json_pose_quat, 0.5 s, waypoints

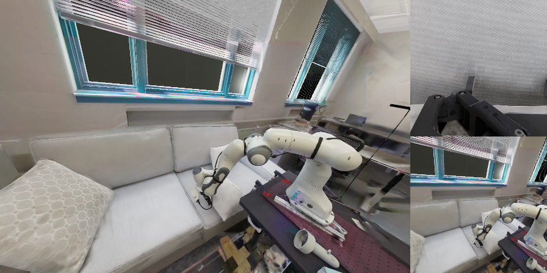R 431 292 0, -14 -32 -94, 99 -12 -11, 100. Camera -106 819 946, 73 -53 -44, -53 -84 14
{"arm": {"position": [0.431, 0.292, 0.000], "rotation": [0.070, 0.731, 0.660, -0.162], "gripper": 0.100}}

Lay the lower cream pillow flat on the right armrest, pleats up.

{"arm": {"position": [0.428, 0.263, 0.010], "rotation": [0.084, 0.735, 0.654, -0.161]}}
